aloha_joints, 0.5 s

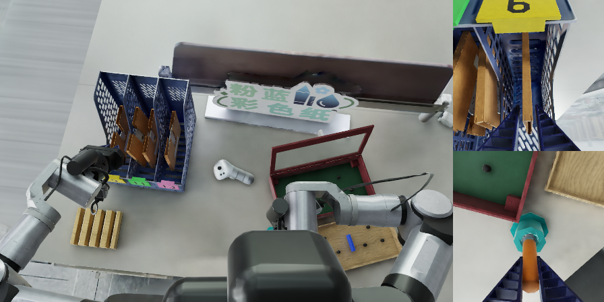R joints -58 -49 69 -127 -61 85 59, 223 -98 93, 0 1 -100, -87 -50 -1, 18. L joints -24 80 -33 -101 61 38 -116, 474 379 144, 55 -8 -83, 14 99 0, 21. Camera 71 49 1255, 33 0 -94, -2 -100 0
[-0.414, 1.392, -0.579, -1.757, 1.061, 0.669, -2.027, 0.21, -1.012, -0.863, 1.203, -2.212, -1.064, 1.486, 1.023, 0.18]

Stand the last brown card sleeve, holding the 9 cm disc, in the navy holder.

[-0.414, 1.392, -0.579, -1.757, 1.061, 0.669, -2.027, 0.21, -0.991, -0.851, 1.227, -2.182, -1.031, 1.459, 1.005, 0.00]
